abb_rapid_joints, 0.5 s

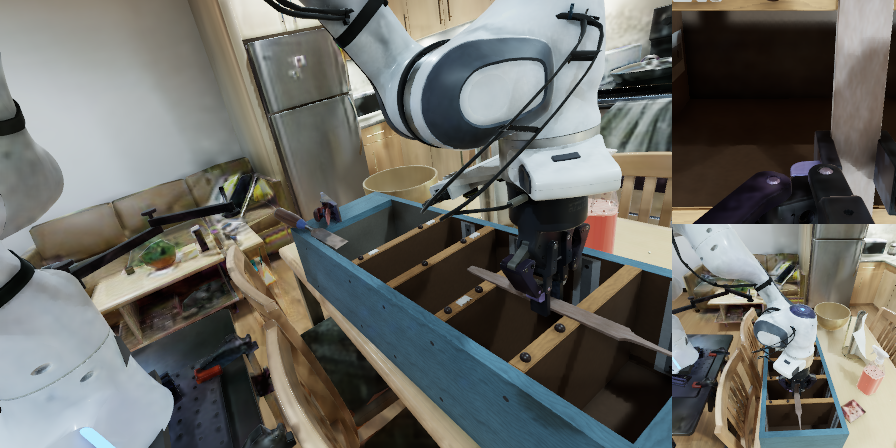R joints -24 26 -3 -121 -1 147 66, 517 -263 175, 1 -1 -100, 100 -7 1, 22. Camera 164 -440 483, 42 82 -39, 81 -53 -24
MoveAbsJ [-23.6,25.9,-3.4,-121.1,-0.8,147.3,66.4], vmax, fine, tool0;
g_MoveTo 21.7;

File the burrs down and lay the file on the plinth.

MoveAbsJ [-24.5,26.6,-3.4,-120.3,-0.6,147.2,65.3], vmax, fine, tool0;
g_MoveTo 0.0;
